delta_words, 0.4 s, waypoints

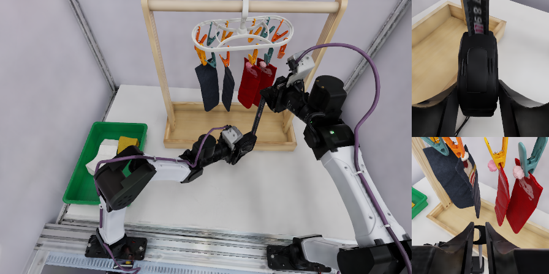R 172 489 493, -51 12 85, 86 5 51, 13. L 127 746 457, 85 15 50, 51 0 -86, 44. Camera 889, -1 83 56, 100 1 0

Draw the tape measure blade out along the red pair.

R left 1 up 3 tipaway 1 open 40 L right 1 down 2 near 1 tipnear 1 close 44
